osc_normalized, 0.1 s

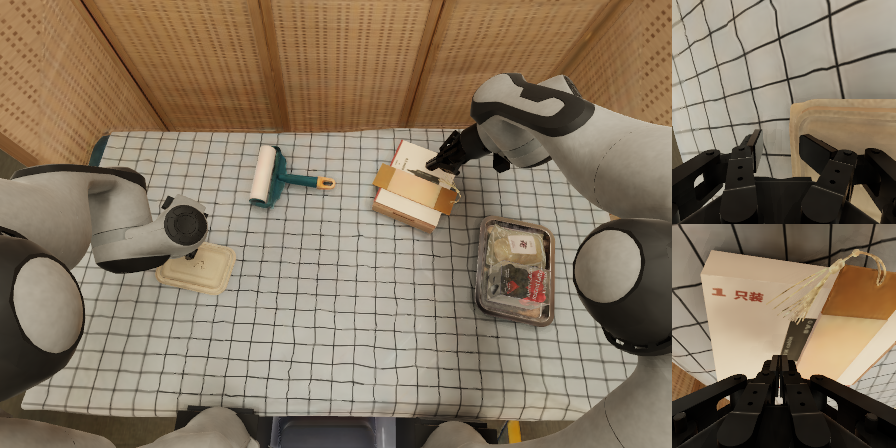R 650 -210 78, -1 56 -83, -98 17 12, 1. L 414 440 26, 13 51 -85, -21 -82 -53, 36. Camera 164 18 871, 36 1 -93, 5 -100 1

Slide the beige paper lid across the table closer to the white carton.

[0.009, -0.004, 0.003, 0.004, -0.004, 0.002, 1.00, -0.035, -0.072, 0.001, 0.002, 0.002, -0.007, 0.15]
